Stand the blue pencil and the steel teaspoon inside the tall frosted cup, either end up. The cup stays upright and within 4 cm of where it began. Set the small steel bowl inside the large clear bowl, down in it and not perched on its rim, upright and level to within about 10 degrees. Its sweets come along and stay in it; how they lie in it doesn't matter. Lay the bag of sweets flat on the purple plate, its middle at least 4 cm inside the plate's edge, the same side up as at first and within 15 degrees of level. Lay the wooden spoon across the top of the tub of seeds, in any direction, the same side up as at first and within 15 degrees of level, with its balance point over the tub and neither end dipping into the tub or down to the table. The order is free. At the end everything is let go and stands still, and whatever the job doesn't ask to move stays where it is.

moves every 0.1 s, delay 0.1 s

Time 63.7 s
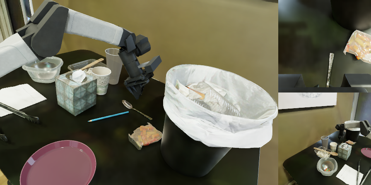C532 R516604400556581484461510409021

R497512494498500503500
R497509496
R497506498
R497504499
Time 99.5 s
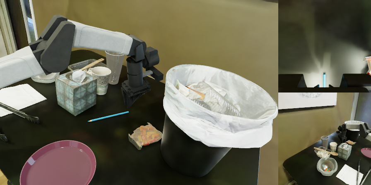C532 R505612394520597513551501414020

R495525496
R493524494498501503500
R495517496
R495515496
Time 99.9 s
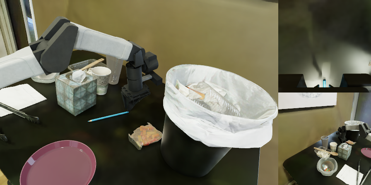C532 R505618394520597513551501414020

R495510496
R497507497
R497506497
R497506497
R497506497
R497506497
R496506497
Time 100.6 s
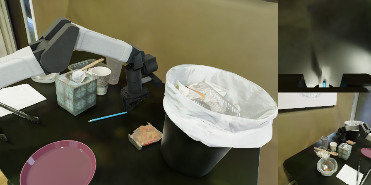C532 R504620393520597512551500414020

R497504497
hold
hold
hold
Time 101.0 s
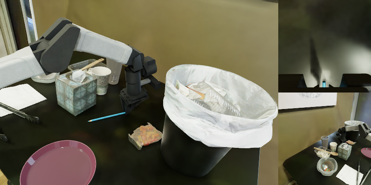C532 R503621393519598511551500414020

R500499500500500500481
R500499500500500500481
R500499501501499500494
hold
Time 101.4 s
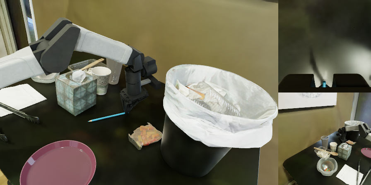C532 R504621392519598511550500414005

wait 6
R500494500
R500489500
R499478501
R499467502
R501453508502497496496
R510441518506496489496
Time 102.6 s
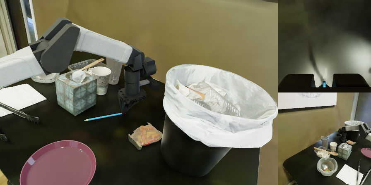C532 R501619390514599508550500414005

R507427527507492485496
R505412534508488480496
R500400545509484475496
R495398549509481472496
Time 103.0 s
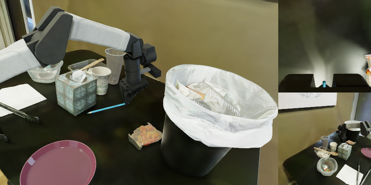C532 R503603398527595515556498417005

R492402549509482471496
R490407545509483471496
R490411543510485472496
R488413543510487472496
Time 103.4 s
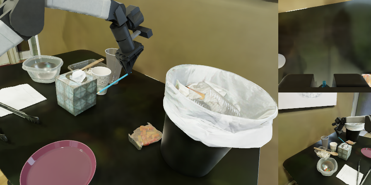C532 R501579416548581534568490428005

R486413545513490472496
R483412546515491473496
R481414545517494475496
R481417543519496476496
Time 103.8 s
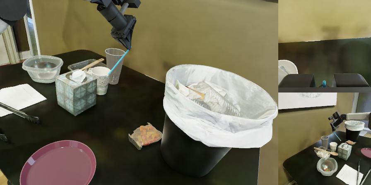C532 R498558435563557553572483432005

R482426538519498479496
R482434534519499482496
R484444530519501486496
R486450527519502489496
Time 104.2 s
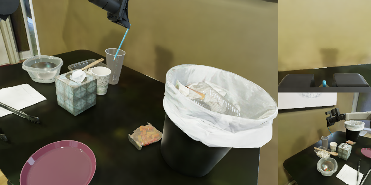C532 R495542451570530565570485430005

R487460523518502492496
R488472522517502494496
R490486518513502497496
R492500515509502499496
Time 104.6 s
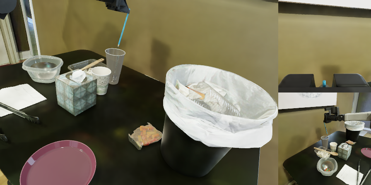C532 R492529459573508568568494427005

R494509511504501500496
R495515508501501501496
R495513506
R495508505
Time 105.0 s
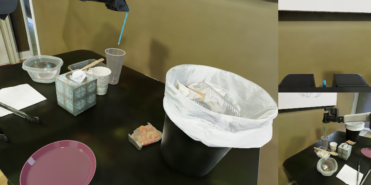C532 R492530461574505567567497426005

R494504504
R494503504
R494503504
R494502504
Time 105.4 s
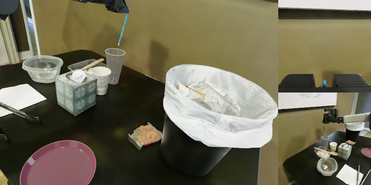C532 R492531461574505567567497426005

R495502504
R496502503
R499502501
hold
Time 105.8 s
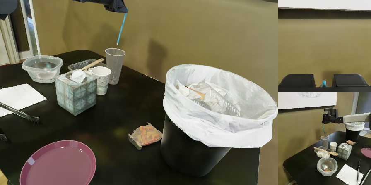C532 R490531462574505567567497426005

hold
hold
hold
hold
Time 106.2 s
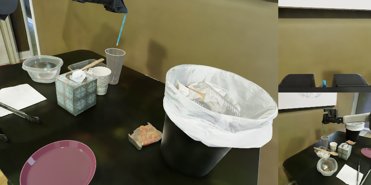C532 R491531462574505567567497426005

hold
R501504500
R501509500
R500521500
R500531499
R499538499
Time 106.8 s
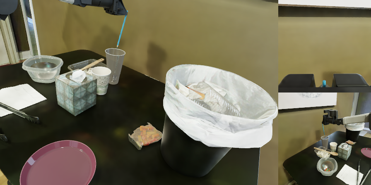C532 R491537462574504567567497426005

R499540499500500500496
R499541499
R498544498
R498545498
